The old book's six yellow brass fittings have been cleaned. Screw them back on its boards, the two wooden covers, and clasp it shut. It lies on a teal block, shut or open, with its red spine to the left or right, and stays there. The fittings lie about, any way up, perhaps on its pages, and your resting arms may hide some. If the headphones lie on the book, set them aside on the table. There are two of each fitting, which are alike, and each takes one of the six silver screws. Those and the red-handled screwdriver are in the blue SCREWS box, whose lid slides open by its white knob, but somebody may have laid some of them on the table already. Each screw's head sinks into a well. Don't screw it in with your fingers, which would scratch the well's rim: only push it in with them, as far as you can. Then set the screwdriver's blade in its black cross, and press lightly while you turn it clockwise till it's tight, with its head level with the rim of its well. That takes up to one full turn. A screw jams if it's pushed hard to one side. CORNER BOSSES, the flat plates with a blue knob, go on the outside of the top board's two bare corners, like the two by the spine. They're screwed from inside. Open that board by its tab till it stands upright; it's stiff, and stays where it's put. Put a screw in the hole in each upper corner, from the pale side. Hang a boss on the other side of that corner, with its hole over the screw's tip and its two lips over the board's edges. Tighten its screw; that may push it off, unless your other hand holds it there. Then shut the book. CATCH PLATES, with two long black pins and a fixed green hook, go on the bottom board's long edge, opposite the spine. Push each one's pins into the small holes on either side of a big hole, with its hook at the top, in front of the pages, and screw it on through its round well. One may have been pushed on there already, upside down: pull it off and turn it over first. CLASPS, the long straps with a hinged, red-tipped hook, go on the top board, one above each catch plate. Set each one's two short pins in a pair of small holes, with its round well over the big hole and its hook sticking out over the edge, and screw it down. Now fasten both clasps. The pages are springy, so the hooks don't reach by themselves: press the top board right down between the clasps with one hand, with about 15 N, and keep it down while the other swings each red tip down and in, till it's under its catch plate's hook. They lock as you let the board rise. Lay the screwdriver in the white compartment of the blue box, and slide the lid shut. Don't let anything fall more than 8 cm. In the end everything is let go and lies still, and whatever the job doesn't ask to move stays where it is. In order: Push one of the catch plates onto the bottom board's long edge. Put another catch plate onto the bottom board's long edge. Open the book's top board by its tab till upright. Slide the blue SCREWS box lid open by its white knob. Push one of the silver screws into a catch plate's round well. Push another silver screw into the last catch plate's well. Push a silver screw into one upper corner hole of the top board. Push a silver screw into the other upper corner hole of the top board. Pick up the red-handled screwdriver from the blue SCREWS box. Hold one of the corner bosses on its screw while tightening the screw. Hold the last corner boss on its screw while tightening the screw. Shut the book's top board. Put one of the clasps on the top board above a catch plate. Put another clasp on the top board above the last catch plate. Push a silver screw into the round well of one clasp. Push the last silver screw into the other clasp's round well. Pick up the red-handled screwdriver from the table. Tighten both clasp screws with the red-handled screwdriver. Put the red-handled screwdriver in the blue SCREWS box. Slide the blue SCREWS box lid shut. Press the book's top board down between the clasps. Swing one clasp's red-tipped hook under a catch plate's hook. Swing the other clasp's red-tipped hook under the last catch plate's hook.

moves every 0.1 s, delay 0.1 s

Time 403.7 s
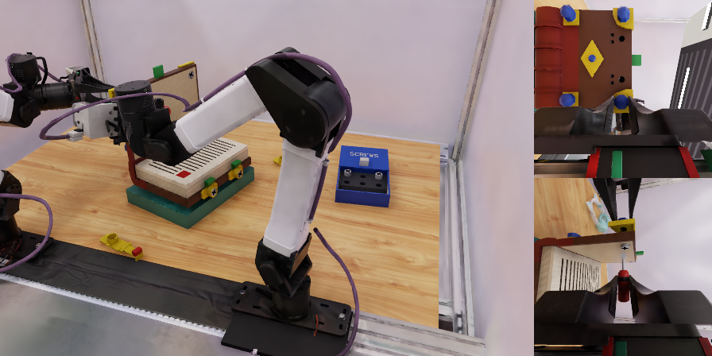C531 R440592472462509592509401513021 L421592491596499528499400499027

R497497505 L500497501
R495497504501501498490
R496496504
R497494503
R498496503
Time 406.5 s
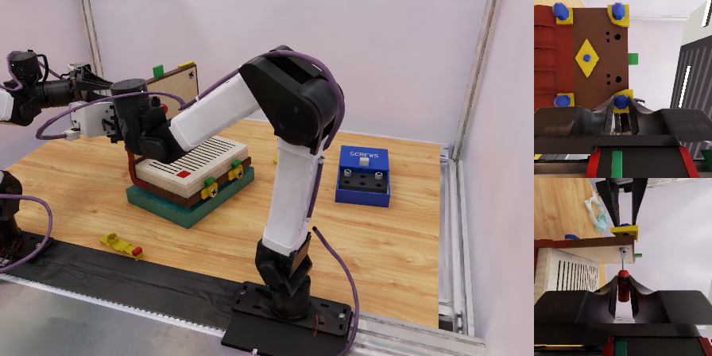C531 R439591473463509593507401512021 L422590490596498527498400498027

L500502499
L500502499
L500502499
hold
hold
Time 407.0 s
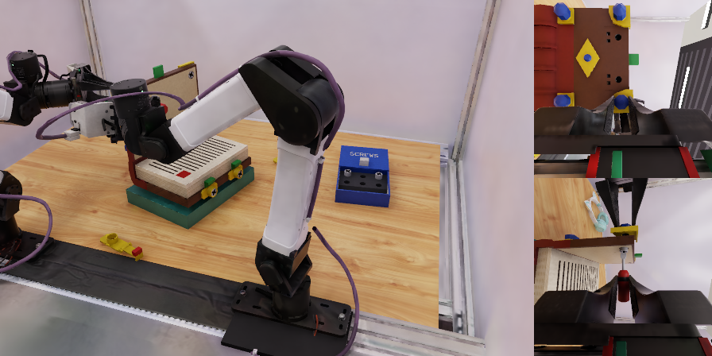C531 R439591473463509593507401512021 L422590490596498528499400498027

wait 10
L501501499
hold
hold
hold
L501500500
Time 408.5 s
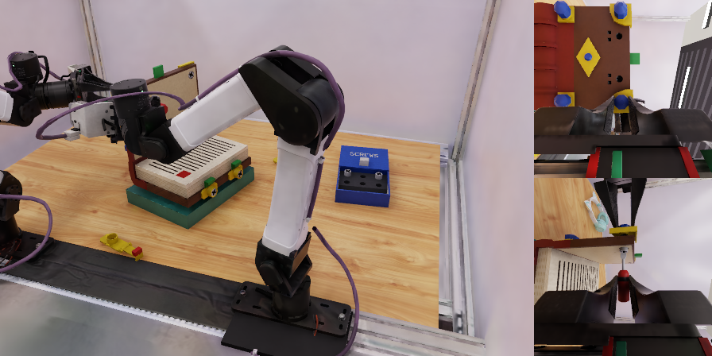C531 R439591473463509593507401512021 L423591490596498527499400499027

hold
L502500499
hold
hold
L501499501
L501500501
